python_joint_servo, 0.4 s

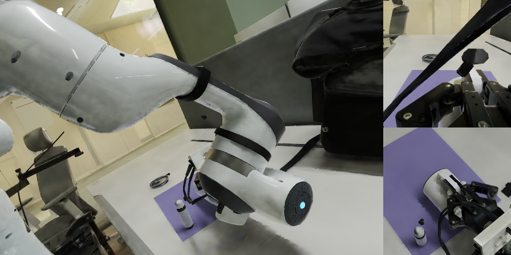R joints -70 65 30 -98 37 94 33, 485 -127 107, 17 98 -5, 98 -17 0, 14. Camera 174 -697 364, 48 85 -20, 76 -52 -38
arm.servo_j([-1.228, 1.137, 0.532, -1.709, 0.641, 1.638, 0.583])
arm.gripper.move(0.014)

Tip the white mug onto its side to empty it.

arm.servo_j([-1.240, 1.173, 0.534, -1.686, 0.654, 1.609, 0.575])
arm.gripper.move(0.000)
